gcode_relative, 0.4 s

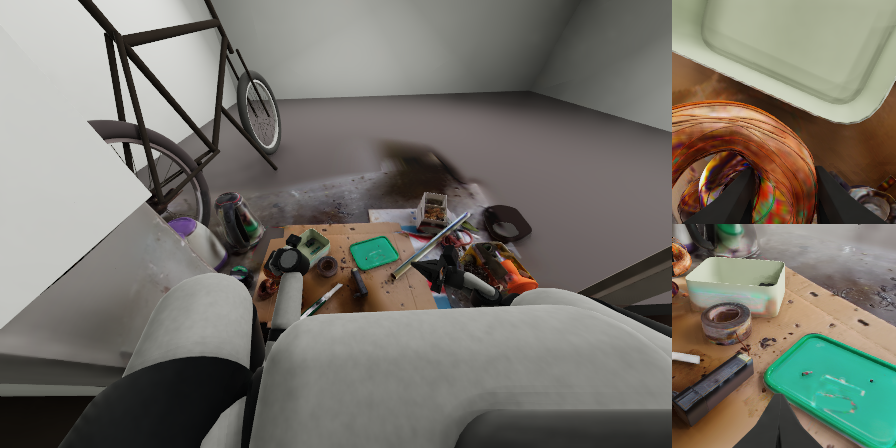R 387 -190 166, 58 79 -21, 81 -59 0, 0. L 441 245 83, 35 5 -94, -36 -92 -18, 28. Base. Camera 62 58 696, 70 0 -71, -3 -100 -3

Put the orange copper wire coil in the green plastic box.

T2 G91 G1 X-1.7 Y-4.8 Z5.8 A-1.0 B-1.3 C-0.8 S0.1
